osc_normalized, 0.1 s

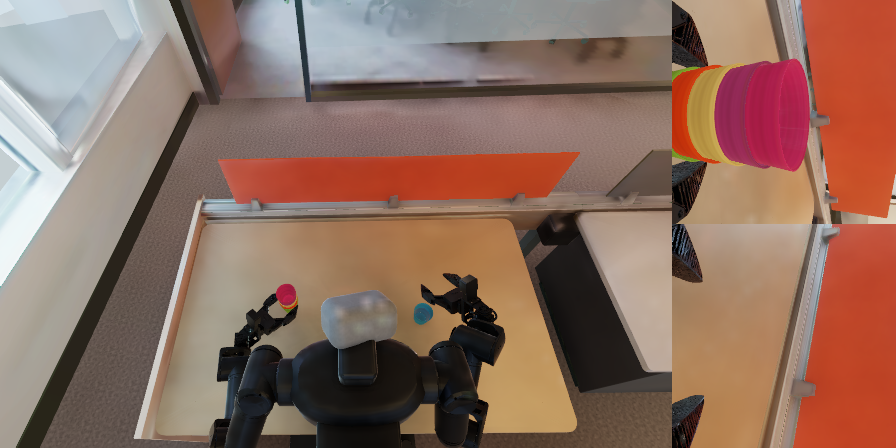R 384 -294 267, 78 40 -49, 43 -90 -4, 92. L 375 240 99, 74 -64 -22, -65 -76 1, 75. Camera -135 28 1430, 55 2 -84, -1 -100 -2

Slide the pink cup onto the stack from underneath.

[-0.002, 0.082, 0.033, 0.051, -0.023, 0.101, -1.00, -0.002, -0.098, 0.087, 0.005, -0.002, -0.113, 0.27]
